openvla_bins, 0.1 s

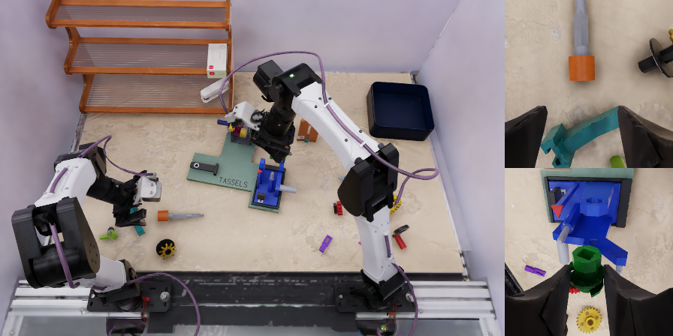R 63 -38 931, -28 53 80, 19 -79 58, 32. L -283 110 960, 61 36 70, 4 88 -48, 71. Camera 966, 1 -48 -88

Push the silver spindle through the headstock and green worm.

128 128 128 128 128 128 0 131 128 135 133 125 125 152
